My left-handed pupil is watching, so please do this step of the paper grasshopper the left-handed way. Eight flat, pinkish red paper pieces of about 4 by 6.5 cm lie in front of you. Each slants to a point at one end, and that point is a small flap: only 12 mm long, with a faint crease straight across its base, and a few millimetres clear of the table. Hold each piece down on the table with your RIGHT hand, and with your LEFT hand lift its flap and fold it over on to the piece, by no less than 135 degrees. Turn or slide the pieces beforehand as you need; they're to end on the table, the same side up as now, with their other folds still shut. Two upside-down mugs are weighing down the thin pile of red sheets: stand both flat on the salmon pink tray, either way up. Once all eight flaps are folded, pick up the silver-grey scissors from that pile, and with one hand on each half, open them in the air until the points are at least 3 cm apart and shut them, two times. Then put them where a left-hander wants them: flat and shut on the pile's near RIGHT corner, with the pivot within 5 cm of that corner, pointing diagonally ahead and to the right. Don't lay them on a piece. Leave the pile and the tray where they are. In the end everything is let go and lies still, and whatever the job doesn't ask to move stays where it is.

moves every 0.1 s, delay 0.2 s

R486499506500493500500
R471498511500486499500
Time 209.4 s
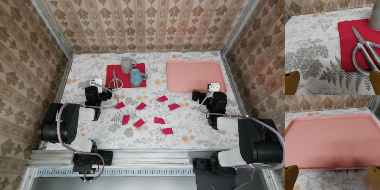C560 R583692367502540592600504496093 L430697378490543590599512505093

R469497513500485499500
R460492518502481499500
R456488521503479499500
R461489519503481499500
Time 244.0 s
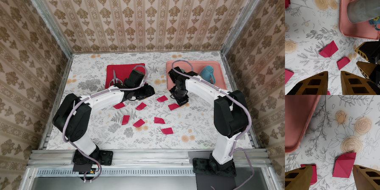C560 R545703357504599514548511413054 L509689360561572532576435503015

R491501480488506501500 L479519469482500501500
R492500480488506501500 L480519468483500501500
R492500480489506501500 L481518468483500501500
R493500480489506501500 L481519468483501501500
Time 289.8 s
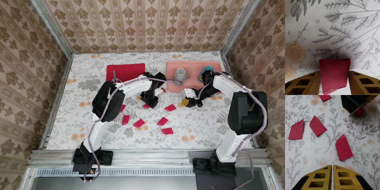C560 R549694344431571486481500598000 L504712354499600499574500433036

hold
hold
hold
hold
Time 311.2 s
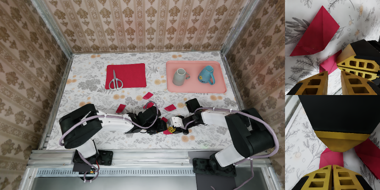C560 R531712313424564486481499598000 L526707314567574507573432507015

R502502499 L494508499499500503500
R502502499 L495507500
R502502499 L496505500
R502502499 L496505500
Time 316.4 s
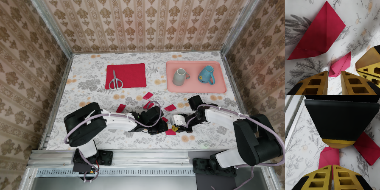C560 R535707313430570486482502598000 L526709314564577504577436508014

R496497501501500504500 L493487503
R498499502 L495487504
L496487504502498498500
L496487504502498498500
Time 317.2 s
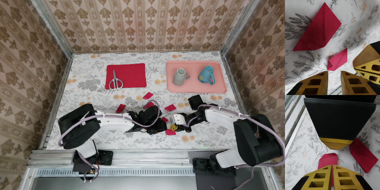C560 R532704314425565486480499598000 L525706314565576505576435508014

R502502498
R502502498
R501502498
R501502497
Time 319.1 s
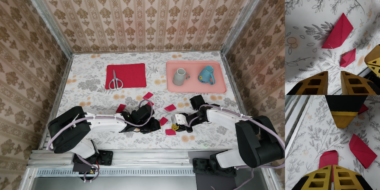C560 R534704314425565487483500598000 L516707315563577507577436508014

R501511500 L514504500499501496500
R501512500 L516505500499501496500
R501511500 L515503500499501496500
R501509500 L514500499499501496500
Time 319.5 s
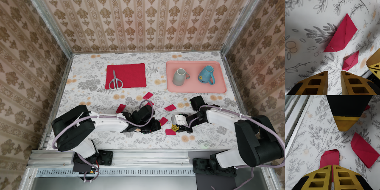C560 R534705313425565487482500598000 L517709315563578507577437508014

R501507500 L513498499499501496500
R501507500 L513497499499501496500
R501507500 L513497499499501496500
R501507499 L512498499499501496500
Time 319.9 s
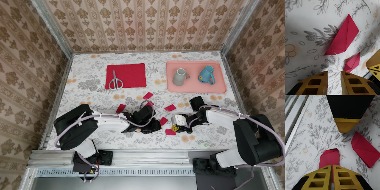C560 R534706313425565487482500598000 L518710316563578507577437508014

R501505499 L511497499499501497500
R500502500 L510495499499501497500
L508494500499500497500
L505496500
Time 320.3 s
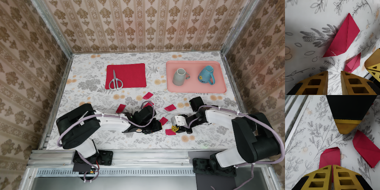C560 R534708313425565486481500598000 L519711315563577507577436508014

hold
hold
hold
hold
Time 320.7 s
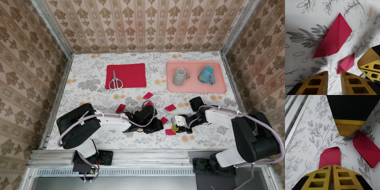C560 R534708313426565486481500598000 L521709316566575506575434508014

R501506498 L502501497
R502511496 L504502493
R502511496 L504502495
R502510497 L504501499
R502508500 L503500503
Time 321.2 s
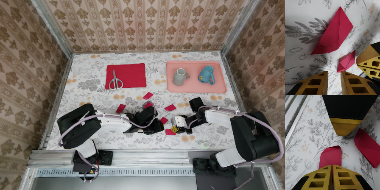C560 R535710312426565485481500598000 L522710313565575505575434508014

R502507500 L505499503
R502506499 L505500503
R502505499 L504500504
R502505497 L504500505
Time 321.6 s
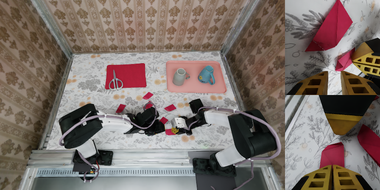C560 R535712312425565486481500598000 L523710312566575504575434508014

R503505497 L504500505502498501500
R503506496 L504500505502498501500
R503506496 L503501505503498501500
R503506496 L502502505503498501500
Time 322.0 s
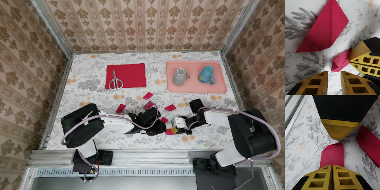C560 R535712312425564486481499598000 L525710312566575503575434508014

R503506496498500498500 L502501505502498501500
R503505496498500497500 L503500505502498501500
R503504497498500497500 L503499505502498501500
R502503497498500497500 L502500505503498501500
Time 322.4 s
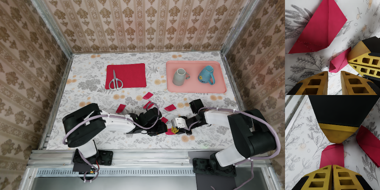C560 R535712312424563486481498598000 L526710312566575503575434508014

R502503498498500497500 L500502504502498502500
R502503497498500497500 L498503504502497502500
R503503498498500497500 L498502505502497502500
R503502498498500497500 L497502505502497502500
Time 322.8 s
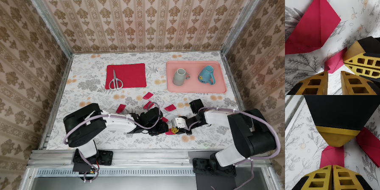C560 R535712312424563486481498598000 L528709312567574503574433507014

R502502498498500497500 L497502506503498502500
R502502498498500497500 L497502505502498502500
R503502498498500497500 L498502504502498502500
R503502498498501497500 L498502504
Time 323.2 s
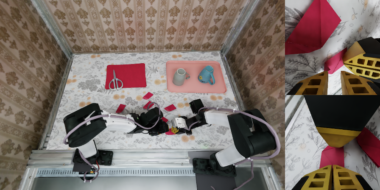C560 R535712312424563486481498598000 L528709312567574503574433508014

R503502498498501497500 L498502504
R502502498 L498501503
R502502499 L498501501
R502502499 L498501499
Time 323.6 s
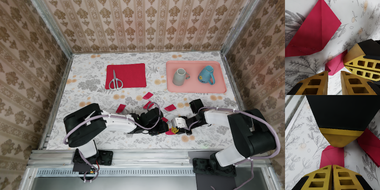C560 R535712312424564486481499598000 L528709313566575506575434508014

R502502499 L498502498
R502502499 L498501498
R502502499 L499501498
R502502499 L499501498
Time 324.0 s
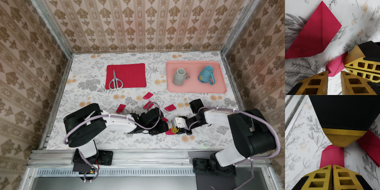C560 R535712312424564486481499598000 L527709314565575507575434508014

R502502499 L500500498
R502502499
R502502499 L503499499
R502502499 L505498501
R502503498 L507499501
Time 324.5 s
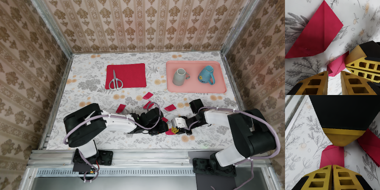C560 R535712312424564486481499598000 L527710313565576507575435508014

R502503498 L507500500
R503504498 L507502499
R503504498 L507503500
R502504498 L507505499
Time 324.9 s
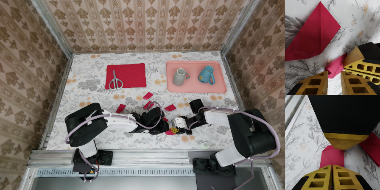C560 R535712312424564486481499598000 L528710314565576506576435508014

R502503498 L507506499
R502503498 L507506499
R502502499 L507506498
R502502499 L508505498
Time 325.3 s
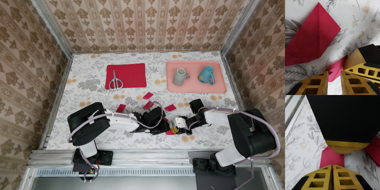C560 R535712312424564486481499598000 L529711315564576506576436508014

R502501499 L508504498
L509504498
R501500499 L508504498
R500500500 L508505497
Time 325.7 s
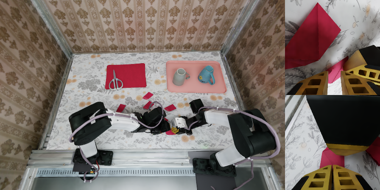C560 R535712312425564486481500598000 L530711315564577506576436508014

R500499500 L507505497
R499495500 L507505497
R499490500 L506504497
R501484500 L506504497
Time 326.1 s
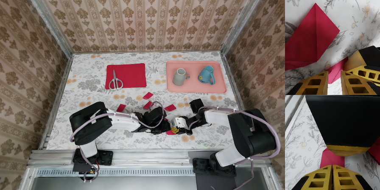C560 R535712312425565485482501598000 L530711315564576506576436508014

R502479501 L505503497
R502477502502500502500 L502502497
R500474504503499505500 L499502498
R497475506505499507500 L498494499
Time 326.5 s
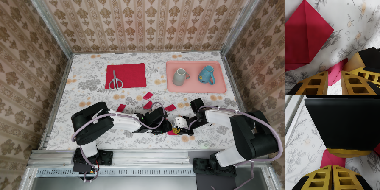C560 R537711311429569484482504598000 L533711314566575506575434507014

R493475509506499509500 L498488499
R490476511507499510500 L498487499
R489476513508500510500 L494485499
R489476514508500510500 L491483500
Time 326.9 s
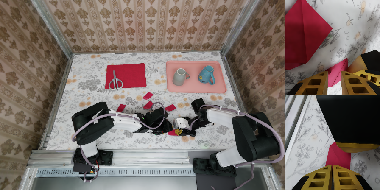C560 R540711309432571481481508598000 L533711314565575506575434508014

R489477515508500510500 L489481501
R489479513507500510500 L488480501
R490484507504500509500 L487481502
R492490502501500508500 L485483501
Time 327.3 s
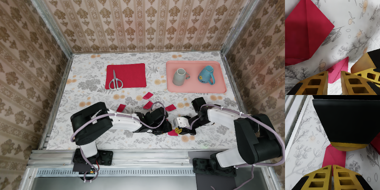C560 R539708311431571484481504598000 L532710314564576505576436508014

R494493502501500506500 L482486501
R496496502501500504500 L482489501
R498498502 L485491502
R499500502 L487492501
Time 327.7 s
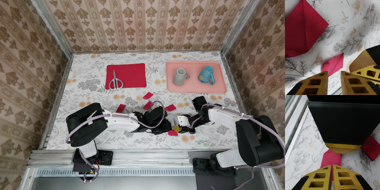C560 R537705312427566485481501598000 L531707314565576506575435508014

R500501502 L488493501
L489492501
L489492501
L492492501
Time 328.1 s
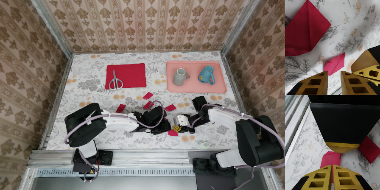C560 R537705312426565485481500598000 L530707314565576506576435508014

L496494500
L498498499
L499501498
R500501499
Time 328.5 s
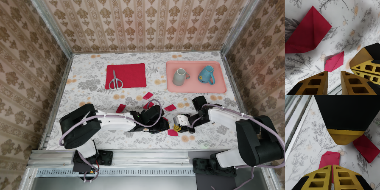C560 R537705313425565486481500598000 L528705314565576507575434508014

R500501499
R501501499
R501501499
R494496507 L490493503500493499500
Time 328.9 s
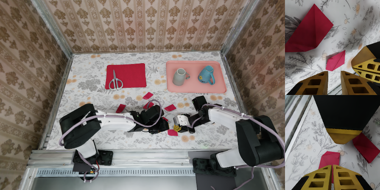C560 R537705313425565486481499598000 L527705314565576506575435508014

R488491517 L480487506500487499500
R481492529 L468488510500481499500
R476497536 L463493516500477500500
R482504525496501498500 L470501516500480502500
R484505523496502498500 L477509514500480503500
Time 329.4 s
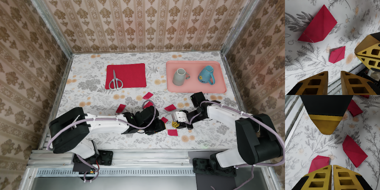C560 R533702318425565487480496598000 L521701313566574510573433513014

R484504523497502498500 L485511512500481502500
R483505525497502498500 L486511511501482501500
R486505521498501498500 L492505512502484499500
R491509513498502498500 L502501513503488496500
